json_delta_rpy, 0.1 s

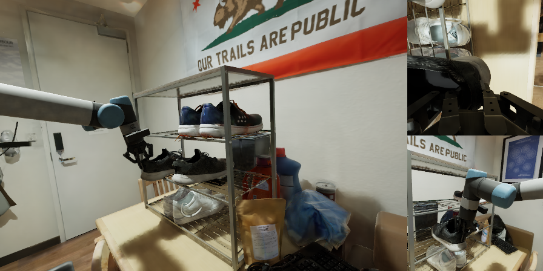R 575 117 300, 23 -2 -97, -97 9 -23, 15. Camera 222 -645 506, 69 72 -12, 71 -70 -7

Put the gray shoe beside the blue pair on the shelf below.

{"arm": {"grip": 0.55}}
